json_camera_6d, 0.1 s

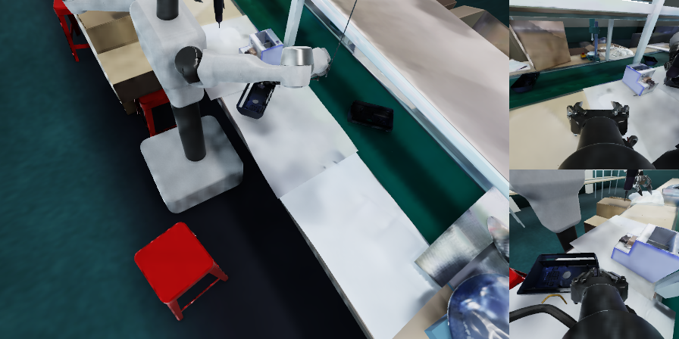R 40 -410 1391, -72 10 69, 33 -82 47, 12. L -268 -880 1509, 77 22 59, 11 87 -47, 88. Camera 1102, 6 -47 -88
{"right": {"position": [0.040, -0.410, 1.391], "rotation": [-0.614, -0.564, -0.553, 0.334, -0.819, 0.466], "gripper": 0.012}, "left": {"position": [-0.268, -0.880, 1.509], "rotation": [0.624, -0.431, -0.652, 0.109, 0.874, -0.473], "gripper": 0.088}}

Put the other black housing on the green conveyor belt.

{"right": {"position": [0.046, -0.414, 1.386], "rotation": [-0.617, -0.561, -0.552, 0.340, -0.822, 0.456], "gripper": 0.000}, "left": {"position": [-0.268, -0.880, 1.509], "rotation": [0.624, -0.431, -0.652, 0.109, 0.874, -0.473], "gripper": 0.088}}
